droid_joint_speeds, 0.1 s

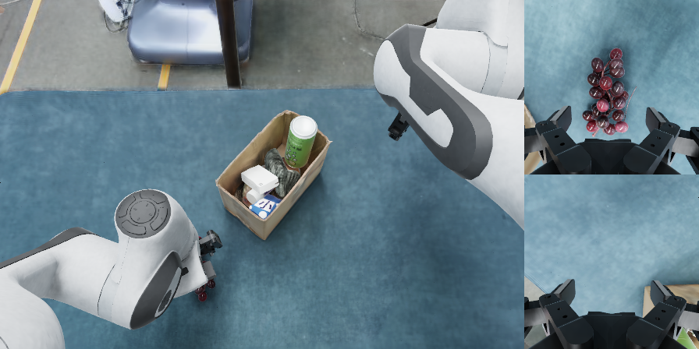R joints -7 19 2 -101 -1 121 81, 640 -307 240, 0 0 -100, -76 65 0, 85. L joints -19 1 1 -155 0 157 90, 384 120 91, 0 0 -100, -45 89 0, 85. Camera 243 -35 885, 39 1 -92, 3 -100 0

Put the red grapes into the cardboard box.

[0.00, 0.00, 0.00, 0.00, 0.00, 0.00, 0.00, 0.00, 0.00, 0.27, 0.00, 0.03, -0.01, 0.24, 0.01, 0.00]
